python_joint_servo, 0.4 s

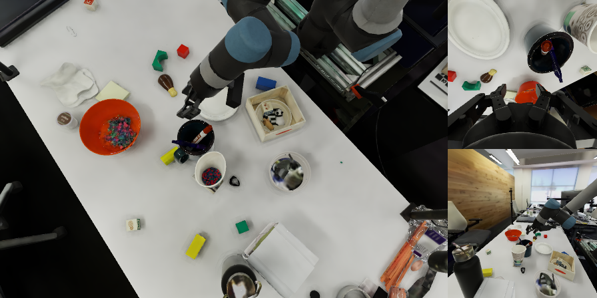R joints -190 -81 132 -171 -102 214, 529 -14 147, 45 -30 -84, 70 70 13, 63. Camera 646 306 806, -18 -22 -96, -79 61 0
arm.servo_j([-3.320, -1.413, 2.299, -2.988, -1.788, 3.728])
arm.gripper.move(0.063)

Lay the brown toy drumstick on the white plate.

arm.servo_j([-3.627, -1.372, 2.094, -2.465, -1.633, 3.939])
